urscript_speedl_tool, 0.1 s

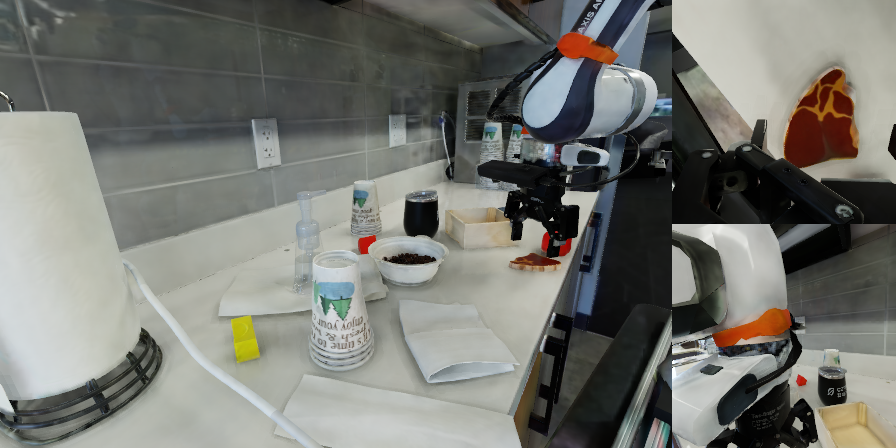R 381 262 608, 0 100 2, -22 -2 98, 88. Camera 302, -2 30 96, 100 6 0

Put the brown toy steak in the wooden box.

speedl(in_tool([0.001, 0.002, 0.035, 0.00, 0.00, 0.00]), a=5)
rq_move(0)
